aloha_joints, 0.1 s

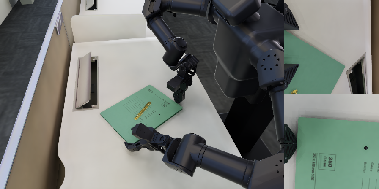R joints -93 -32 123 -136 -147 12 -68, 198 -71 17, 2 -4 -100, 59 -81 5, 0. L joints -38 64 -61 -110 80 25 5, 484 123 29, 51 -58 -63, -55 -79 28, 64. Camera 530 667 833, -13 -70 -70, -98 18 0
[-0.662, 1.115, -1.057, -1.914, 1.399, 0.431, 0.079, 0.60, -1.626, -0.552, 2.152, -2.379, -2.571, 0.207, -1.183, 0.00]

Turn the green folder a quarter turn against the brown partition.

[-0.611, 1.197, -1.046, -1.961, 1.450, 0.375, 0.120, 0.60, -1.667, -0.498, 2.144, -2.309, -2.573, 0.308, -1.150, 0.00]
